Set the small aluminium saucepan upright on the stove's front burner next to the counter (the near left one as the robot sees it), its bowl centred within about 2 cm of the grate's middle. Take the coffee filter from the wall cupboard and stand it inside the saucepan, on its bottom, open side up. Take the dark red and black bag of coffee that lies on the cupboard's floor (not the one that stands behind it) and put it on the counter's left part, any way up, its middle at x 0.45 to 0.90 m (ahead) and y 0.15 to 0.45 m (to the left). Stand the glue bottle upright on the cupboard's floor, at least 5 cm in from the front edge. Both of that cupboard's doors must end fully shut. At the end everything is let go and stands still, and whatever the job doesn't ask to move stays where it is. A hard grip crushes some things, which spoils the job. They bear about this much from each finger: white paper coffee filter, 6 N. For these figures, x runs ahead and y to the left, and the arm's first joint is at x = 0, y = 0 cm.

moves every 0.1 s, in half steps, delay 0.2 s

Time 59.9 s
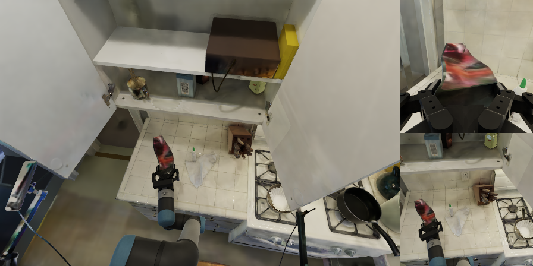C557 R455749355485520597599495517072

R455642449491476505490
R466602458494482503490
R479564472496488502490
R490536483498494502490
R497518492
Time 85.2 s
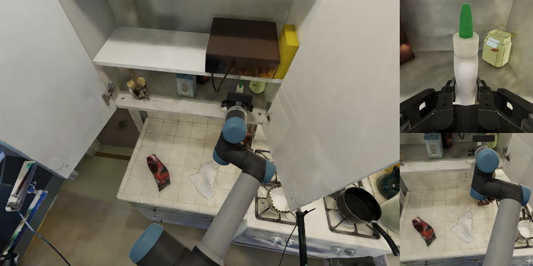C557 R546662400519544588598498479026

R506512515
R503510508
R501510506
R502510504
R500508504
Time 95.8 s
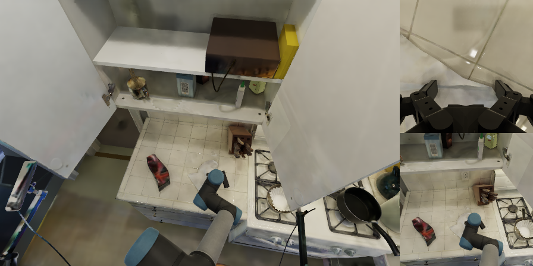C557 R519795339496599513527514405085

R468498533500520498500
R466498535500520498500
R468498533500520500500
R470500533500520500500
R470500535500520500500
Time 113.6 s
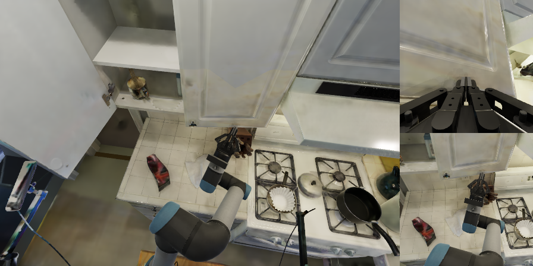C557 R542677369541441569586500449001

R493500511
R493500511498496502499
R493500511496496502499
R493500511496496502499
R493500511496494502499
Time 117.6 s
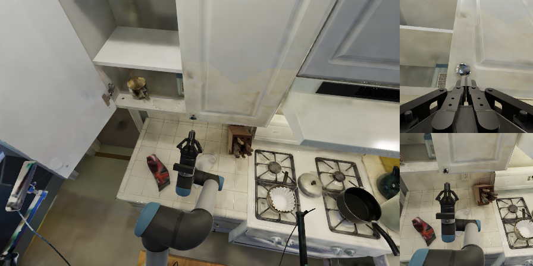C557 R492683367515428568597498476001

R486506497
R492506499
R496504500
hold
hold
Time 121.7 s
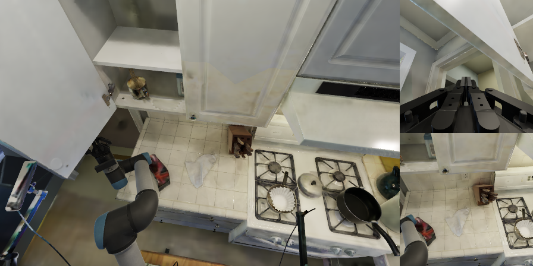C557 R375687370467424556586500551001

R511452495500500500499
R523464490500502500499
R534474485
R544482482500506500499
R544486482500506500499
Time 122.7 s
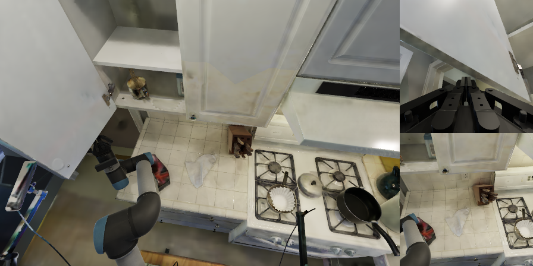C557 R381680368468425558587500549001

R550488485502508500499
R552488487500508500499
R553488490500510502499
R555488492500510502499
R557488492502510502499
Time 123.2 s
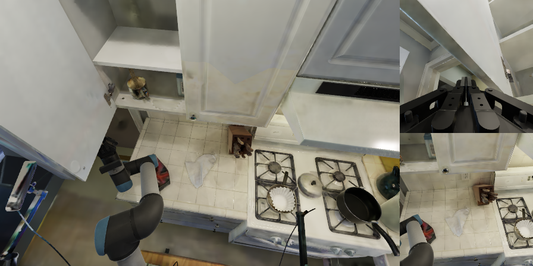C557 R387680366470425559589500546001

R557488492502510500499
R557488492502510500499
R551488493502510500499
R551488495500510500499
R550488499500510500499
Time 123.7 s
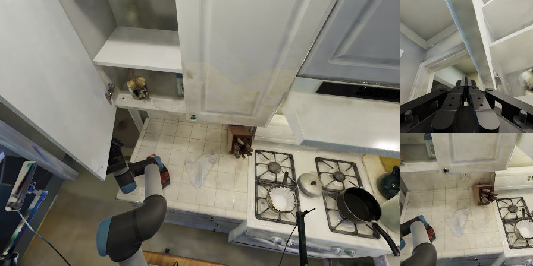C557 R395680365472425560591500542001

R552490503500510500499
R554490506500510500499
R556490506502510500499
R556490506502510500499
R555490508502510500499
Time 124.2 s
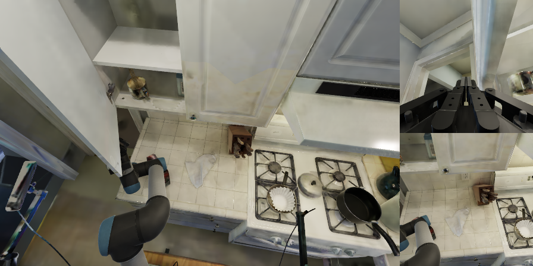C557 R401680366475426562593500538001

R548490505500508500499
R547488509500508500499
R547488513500510500499
R547488515498510500499
R548488519498510500499
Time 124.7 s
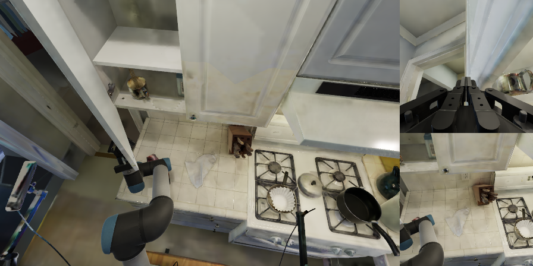C557 R408680368477426563594500534001

R548488521498510500499
R550488521498510500499
R550488521498510500499
R543488517498510500499
R540488520498510500499
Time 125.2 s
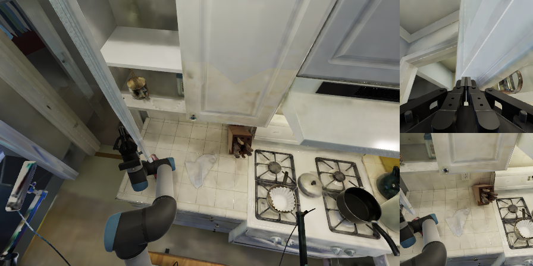C557 R415680371480427565596500530001

R538488522496510500499
R539486526496510500499
R541486530494510499499
R543484533494510499499
R543484533494512499499
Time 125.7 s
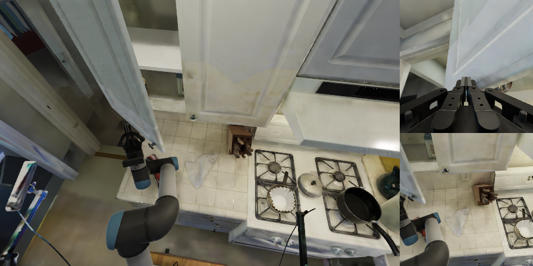C557 R420680375482428568597500525001

R541482532494512497499
R534484524496510500499
R530484523496508500499
R526486523496508500499
R524486525496508500499
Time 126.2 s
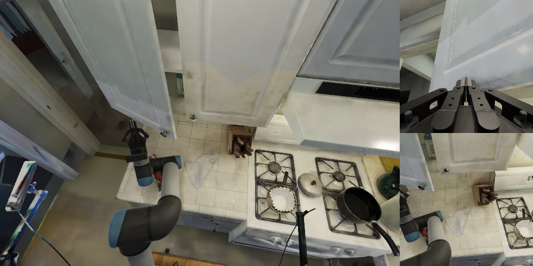C557 R425679380485431571598500521001

R524486525496508500499
R522486524496508500499
R520488524498508500499
R518490522498506500499
R518492522498506500499
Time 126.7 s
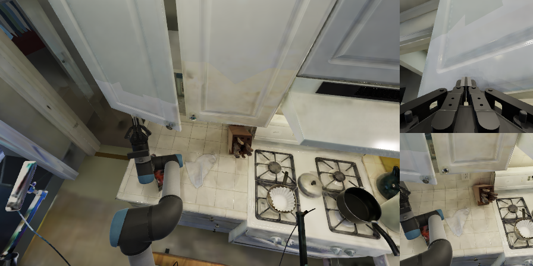C557 R428678384487433573598500518001

R516496520496506500499
R514496520496506500499
R514498518496504500499
R512498515
R512498515498504500499
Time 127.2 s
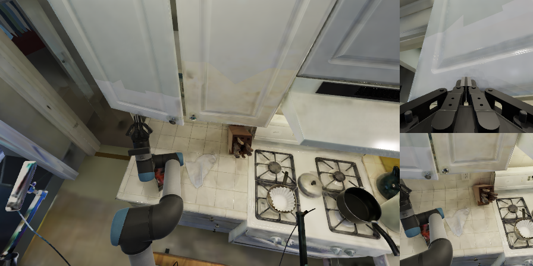C557 R429677386489434574599500515001

R511500513
R511500513
R511500511498504500499
R509500509
R509500509
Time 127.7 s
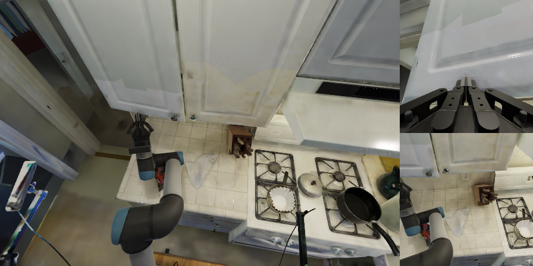C557 R430676388490435575599500514001

R509498509498504500499
R509498509496504500499
R509498509
R507498507
R508498505
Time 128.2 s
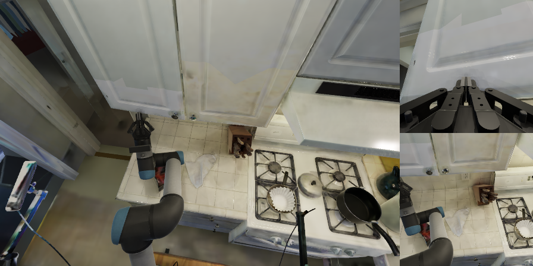C557 R431677389490435576599500513001

R508496505
R506496505
R506496505
R506496505
R504496504
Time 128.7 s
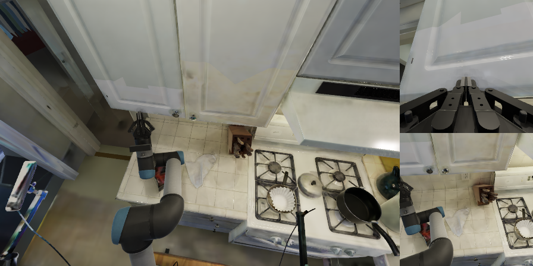C557 R432677390491436577599500512001

R504498504
R504500504
R503500506
R504502504
R504502504
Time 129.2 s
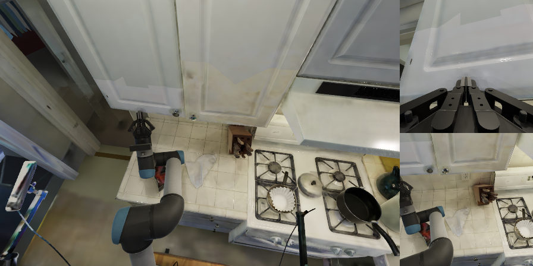C557 R432676391491436576599500512001

R504502504
R504502504
R504502504
R504502504
R504502504
R504502504
R504502504
R504502504
R504502504
R504502504
R504502504
R502492496
R501484488
R500480484
R499472476500502500540
R497466470500502500540
R496462465500502500540
R494460461500500500540
R494460461502500500540
R492458459502500500540
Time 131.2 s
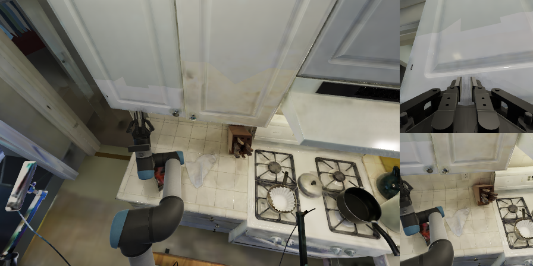C557 R432673388492436577599500511022

R492458459502500500540
R492458459500500500540
R494464465500500500532
R497474474500500500518
R498482482500500500505
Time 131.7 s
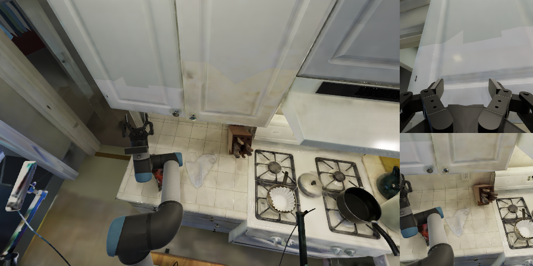C557 R431668383492436577599500511073

R497488488
R499490490
R499492492
R499494494
R498496496
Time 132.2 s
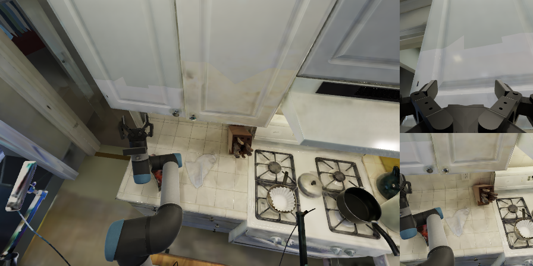C557 R431665381492437577599500511084

hold
hold
hold
hold
hold
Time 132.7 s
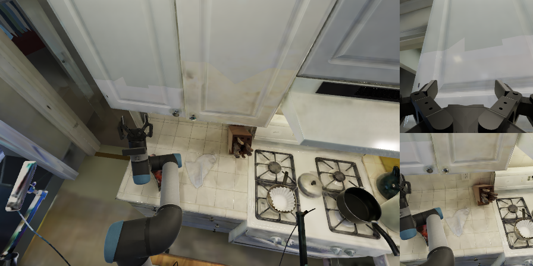C557 R430665380492436577599500511084

hold
hold
hold
hold
hold
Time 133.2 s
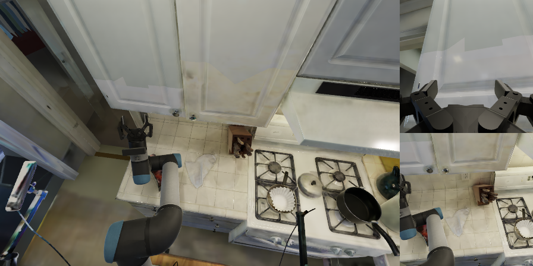C557 R430665380492436577599500511084

hold
hold
hold
hold
hold
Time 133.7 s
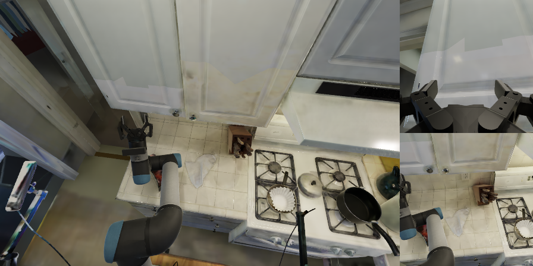C557 R430665380492436577599500511084

done
